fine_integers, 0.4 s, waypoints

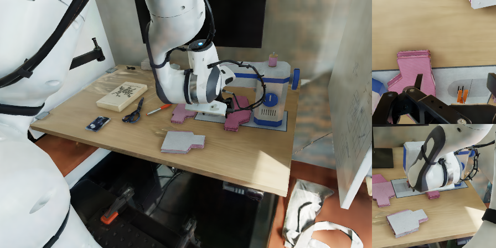R 659 54 68, 34 7 -94, -17 98 1, 88. Camera -14 -303 610, 64 48 -60, 53 -84 -11
65863,5403,6801,-2416,27822,519,8800

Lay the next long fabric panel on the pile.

68119,-103,5032,-2975,28522,431,8797
